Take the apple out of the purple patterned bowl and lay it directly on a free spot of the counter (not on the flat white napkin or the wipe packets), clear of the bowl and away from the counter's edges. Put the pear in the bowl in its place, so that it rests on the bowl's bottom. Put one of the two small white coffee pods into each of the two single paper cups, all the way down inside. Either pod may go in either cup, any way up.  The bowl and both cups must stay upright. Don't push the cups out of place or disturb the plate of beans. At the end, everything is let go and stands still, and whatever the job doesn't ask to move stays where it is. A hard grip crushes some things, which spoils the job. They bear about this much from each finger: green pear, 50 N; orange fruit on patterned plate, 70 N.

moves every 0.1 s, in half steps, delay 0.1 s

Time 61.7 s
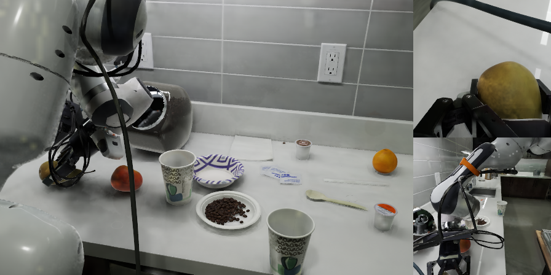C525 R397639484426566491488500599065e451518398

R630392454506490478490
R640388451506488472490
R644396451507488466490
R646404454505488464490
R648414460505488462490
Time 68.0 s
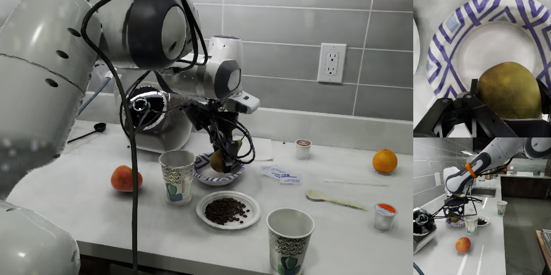C525 R510641499500600499466501594065e466526399

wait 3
R492498495499500508490
R485498489497500514490
R479498484492500525490
R477498482491500535490
R477500484491500539490
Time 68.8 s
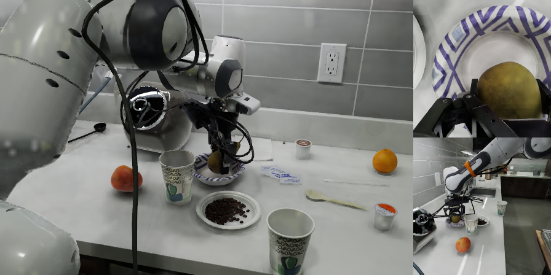C525 R507641496493600495467502594065e466527399

R479504486491500539490
R483510491493500532490
R484514497498500522490
R488512503501500514490
R490506505501500508490
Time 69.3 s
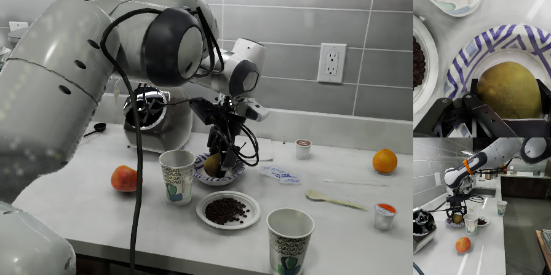C525 R504642492475596489466502594065e471532400

R492500505502500506490
R494498505504500506490
R496500504
R496500502
hold
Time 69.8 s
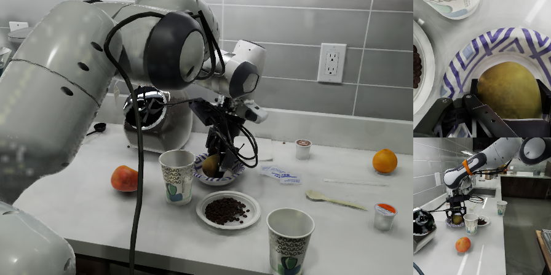C525 R503643493473596489466501594065e472533400

hold
hold
hold
hold
hold
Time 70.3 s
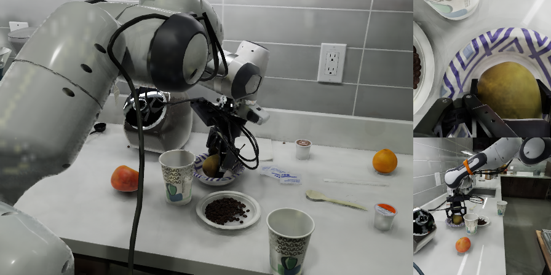C525 R503642493471595490466499594065e473533400

R500500500500500498516
R502500500500500498516
R502500500500500498516
R502500500500500498509
hold
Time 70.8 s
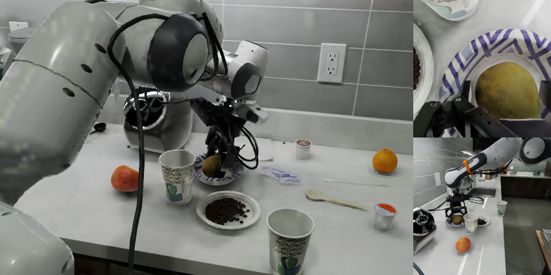C525 R503642493471595490466499594081e473533400

hold
hold
hold
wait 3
R500484498
R500468498
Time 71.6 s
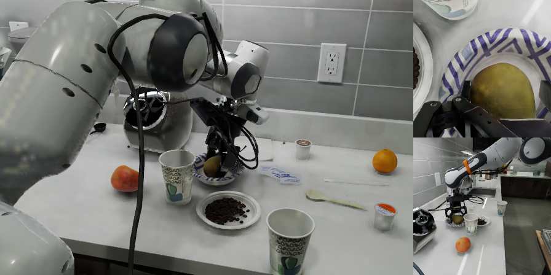C525 R503642493472595491466499594081e473532399

R502430498
R502400496
R532392507500496494500
R561396519505492488500
R607426537514480473492
